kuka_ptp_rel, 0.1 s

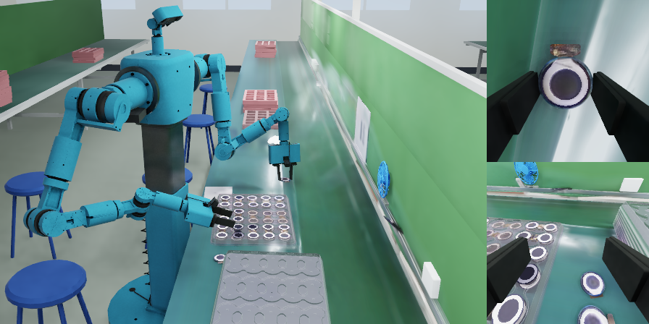R joints 88 -57 30 114 -51 -38 -108, 367 -236 130, 84 43 -34, 46 -89 0, 68. L joints -99 -98 77 -117 -2 120 69, 373 459 20, 11 -17 -98, -85 -53 0, 48. Camera 938 -1680 900, -32 88 -34, 94 34 0

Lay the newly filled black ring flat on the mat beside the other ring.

R: GRIP(67.6)
L: PTP_REL {A1 -0.10, A2 -0.21, A3 0.28, A4 -0.37, A5 0.23, A6 0.23, A7 -0.15}
L: GRIP(42.8)
